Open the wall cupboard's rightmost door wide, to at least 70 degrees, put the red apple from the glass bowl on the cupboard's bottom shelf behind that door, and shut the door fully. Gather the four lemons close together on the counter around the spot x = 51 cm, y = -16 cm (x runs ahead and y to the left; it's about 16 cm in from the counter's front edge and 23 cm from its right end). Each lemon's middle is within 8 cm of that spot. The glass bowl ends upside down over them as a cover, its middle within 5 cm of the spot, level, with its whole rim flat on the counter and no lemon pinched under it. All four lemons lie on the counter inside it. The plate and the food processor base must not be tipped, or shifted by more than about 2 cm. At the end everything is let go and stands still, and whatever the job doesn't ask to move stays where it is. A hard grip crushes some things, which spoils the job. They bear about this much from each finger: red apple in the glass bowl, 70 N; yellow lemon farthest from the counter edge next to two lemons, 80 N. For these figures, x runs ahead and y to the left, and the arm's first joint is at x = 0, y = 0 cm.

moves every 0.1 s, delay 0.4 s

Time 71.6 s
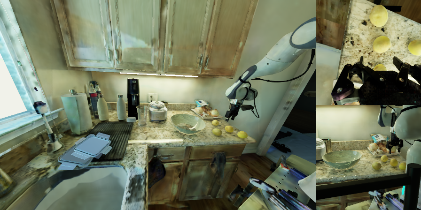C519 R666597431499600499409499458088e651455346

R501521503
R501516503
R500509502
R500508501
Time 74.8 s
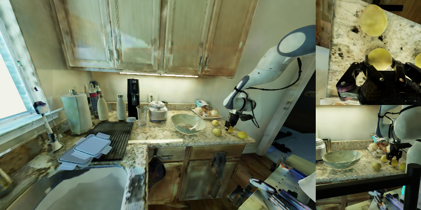C519 R664613425500600500408500460062e648460353

R485498498500518499490
R485498496500518500490
R484499497500518500490
R484499497500519500490
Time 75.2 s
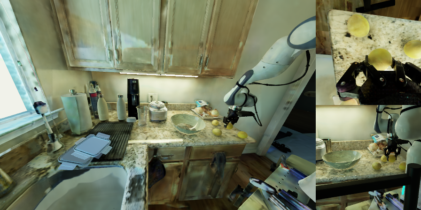C519 R658606423500600500402500482062e646456346

R484500497500519500490
R484502496500518500490
R490509498500512500490
R496514500500505499490
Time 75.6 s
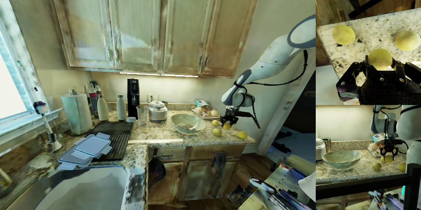C519 R652606422500600500400500509062e642456345

R499515501500503500490
R497511502
R497504502
R499504501
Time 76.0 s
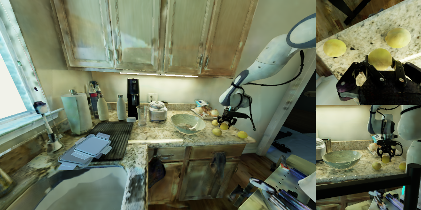C519 R647608420500600500404500530062e639456344

R499506501
R499508501
R499508502
R499507502
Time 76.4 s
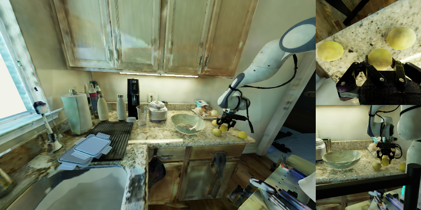C519 R647612420500600499405500532062e637459347

R499504502
R499502501500501500516
R499500501500501500516
R499500501500500500516
